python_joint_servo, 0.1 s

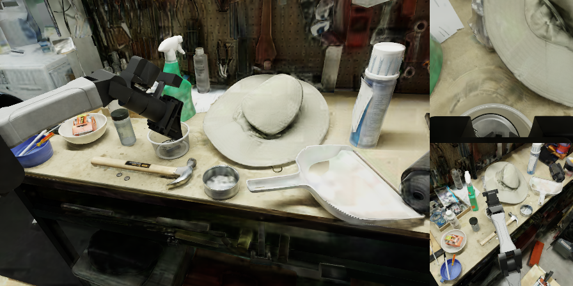R joints -28 151 153 -48 8 -3, 540 -322 37, 53 -45 -72, -52 -84 14, 21. Camera -35 -620 468, 77 25 -58, 26 -96 -8
arm.servo_j([-0.497, 2.634, 2.665, -0.841, 0.138, -0.052])
arm.gripper.move(0.021)

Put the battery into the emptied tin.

arm.servo_j([-0.496, 2.646, 2.640, -0.839, 0.120, -0.069])
